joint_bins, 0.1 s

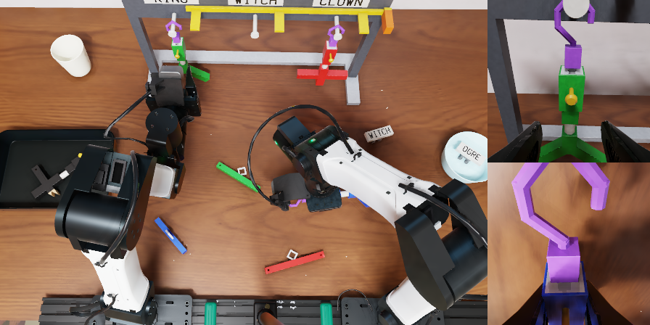R joints 36 102 62 -58 10 -62, 241 -122 44, -1 -21 -98, 99 12 -4, 23. L joints -12 112 37 73 -10 -3, 477 186 152, 100 -2 -3, -2 -100 3, 44. Camera 10 43 892, 34 1 -94, 1 -100 0

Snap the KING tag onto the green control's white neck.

129 126 131 128 129 132 18 128 128 128 128 128 128 125
